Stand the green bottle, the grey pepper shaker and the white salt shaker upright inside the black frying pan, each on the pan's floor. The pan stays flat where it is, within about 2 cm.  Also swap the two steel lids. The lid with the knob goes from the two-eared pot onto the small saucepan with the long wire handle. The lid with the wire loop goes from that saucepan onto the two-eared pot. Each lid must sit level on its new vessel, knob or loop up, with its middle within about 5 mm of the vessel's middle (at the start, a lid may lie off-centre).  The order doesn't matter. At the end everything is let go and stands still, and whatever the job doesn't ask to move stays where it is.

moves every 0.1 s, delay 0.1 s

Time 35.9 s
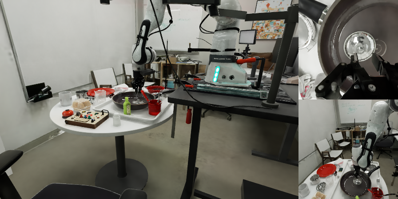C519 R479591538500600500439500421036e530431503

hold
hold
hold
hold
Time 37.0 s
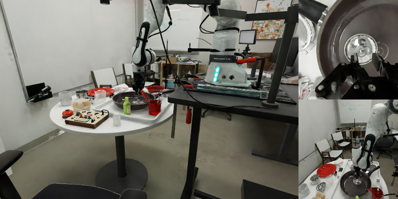C519 R480595538502600499440500420036e529435504

R496520504
R495516504
R495514504
R495513504502501503500
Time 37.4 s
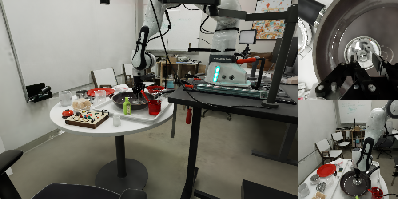C519 R480600538503600498440500420036e527439505

R495512504502501503500
R495512504502500503500
R495509504
R495506504
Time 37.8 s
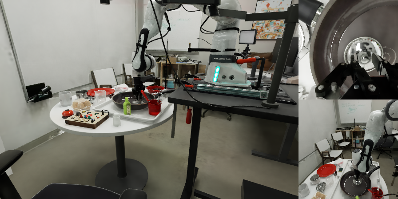C519 R480603538502600499440500420036e527441505

R496504503
R496502503
R497502502
R498501501
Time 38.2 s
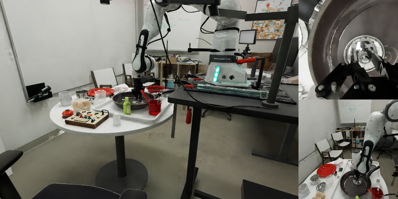C519 R479604539501600500440500420036e526443506

hold
hold
hold
hold
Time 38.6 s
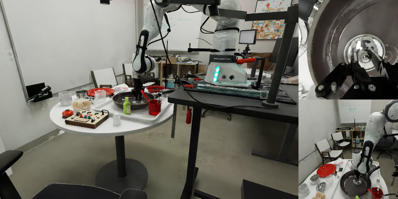C519 R479604539500600501440500420036e526443506

R500500499499500500464
R500500499499501500464
R500500499499500500466
R500500499499500500477
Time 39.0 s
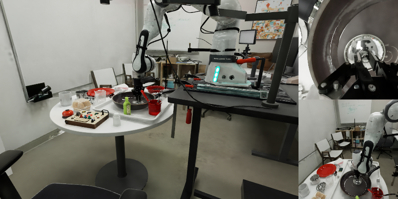C519 R479604539500600501440500420017e526443506

R500500499499500499484
R500500499499500499484
R501500499500500499484
hold
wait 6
